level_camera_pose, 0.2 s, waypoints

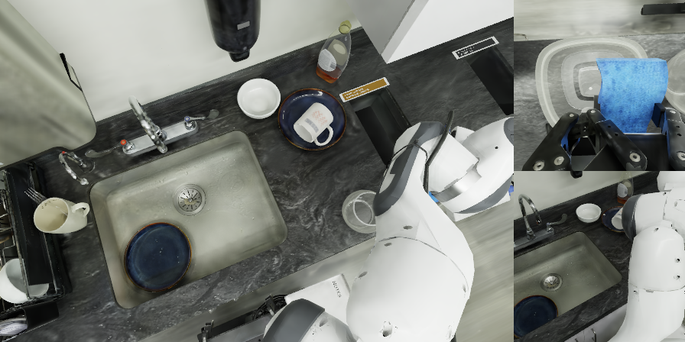R 431 774 185, 2 100 0, -94 1 -33, 61. Camera 884, 0 96 28, 100 0 0
R608693296502600500406501467061

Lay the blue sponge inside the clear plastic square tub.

R614702300500600500407500462021
